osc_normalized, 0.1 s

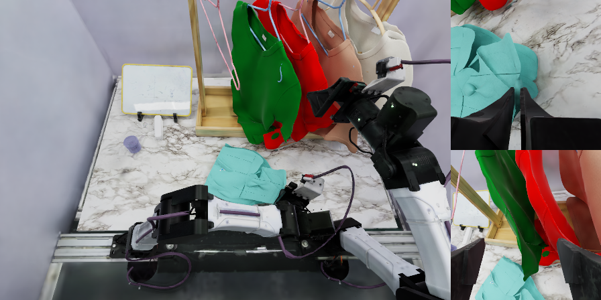R 299 -219 392, 96 26 -13, 20 -92 -34, 90. L 148 -155 107, 86 -21 -46, -36 -89 -26, 9. Camera -112 42 847, 49 -1 -87, -1 -100 0

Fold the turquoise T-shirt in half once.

[0.000, 0.000, 0.000, 0.000, 0.000, 0.000, -1.00, 0.000, 0.000, 0.000, 0.000, 0.000, 0.000, 0.87]
